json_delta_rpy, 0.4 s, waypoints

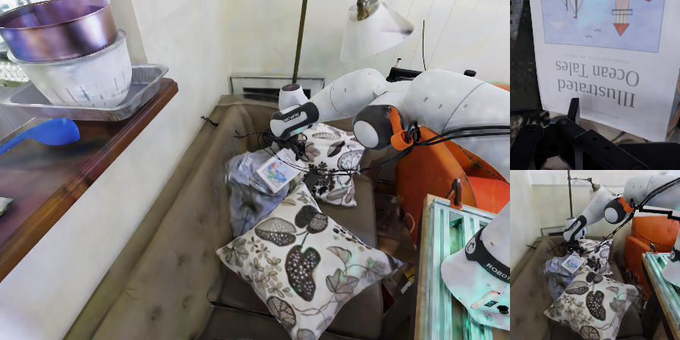R 601 -454 176, -4 -9 -100, 95 -31 -1, 88. Camera 316 479 989, 32 -66 -68, -90 -44 0

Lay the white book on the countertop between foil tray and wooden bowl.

{"arm": {"position": {"x": 2.5, "y": -1.3, "z": 0.9}, "rotation": {"roll": -0.2, "pitch": -0.2, "yaw": 0.1}}}
